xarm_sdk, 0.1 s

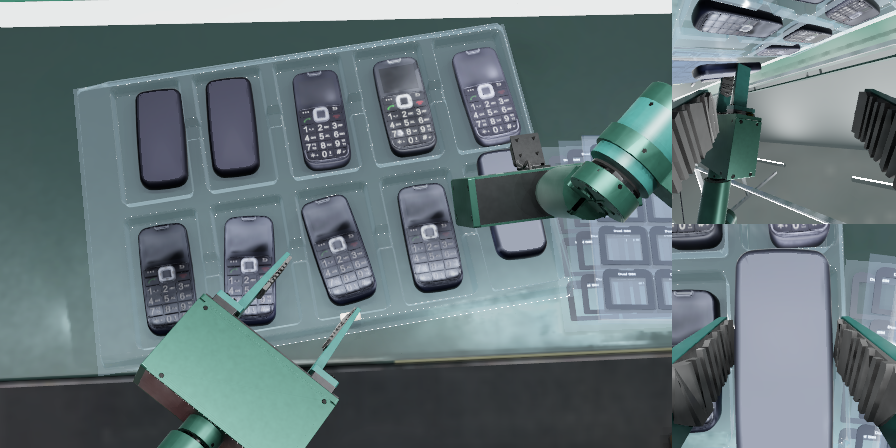R 470 -185 71, 42 5 -91, 12 -99 0, 54. L 344 19 129, 79 -55 -26, 60 77 20, 72. Camera 25 6 1051, 39 -1 -92, -3 -100 0
right.set_servo_cartesian([469.7, -185.4, 71.0, -179.8, -24.8, 6.6])
right.set_gripper_position(577)
left.set_servo_cartesian([344.3, 19.3, 128.5, 141.5, 71.0, 105.0])
left.set_gripper_position(769)

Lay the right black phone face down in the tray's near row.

right.set_servo_cartesian([468.4, -189.6, 53.6, -180.4, -25.1, 8.3])
right.set_gripper_position(452)
left.set_servo_cartesian([342.4, 17.2, 130.1, 142.6, 70.9, 106.0])
left.set_gripper_position(766)
